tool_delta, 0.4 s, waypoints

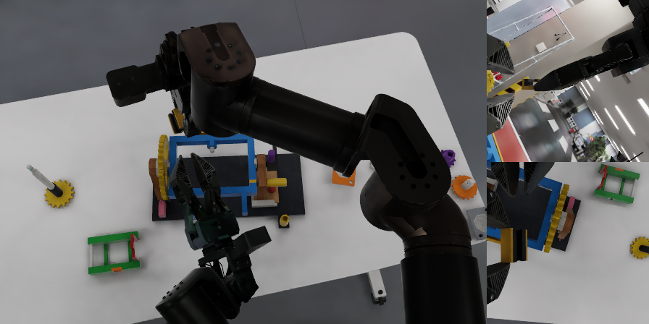R -112 835 418, -19 98 7, -34 -13 93, 40. L -105 864 344, -35 -14 93, 77 51 37, 25. Camera 1099, 0 93 37, 100 0 0

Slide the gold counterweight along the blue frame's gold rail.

R496515528493488452487 L478457455468472475501
